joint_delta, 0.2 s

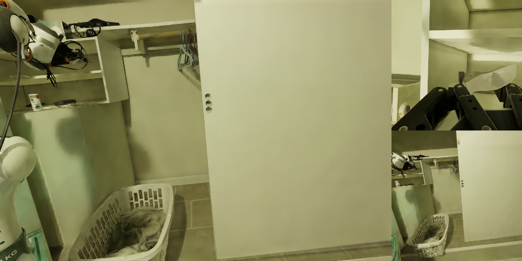R joints 58 11 3 -81 -60 148 62, 666 -447 1065, 52 -80 -30, 83 55 -3, 38. Camera -608 -104 859, 72 -66 -22, -69 -72 -9

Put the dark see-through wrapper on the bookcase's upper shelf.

R488557495550509529507463
